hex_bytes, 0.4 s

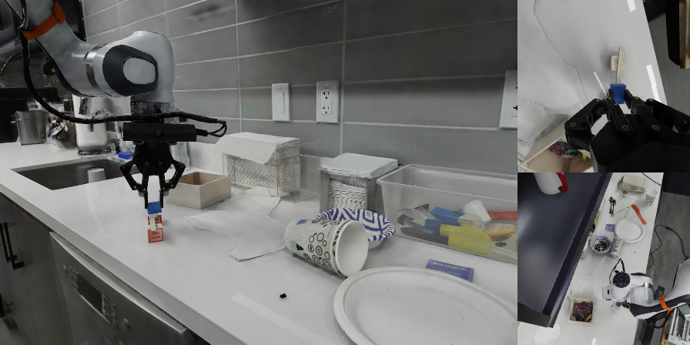R -236 226 722, -7 100 -4, -94 -8 -34, 28. Camera 288, -1 22 97, 100 3 0

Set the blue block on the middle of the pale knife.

7F87FD832800800800FF9
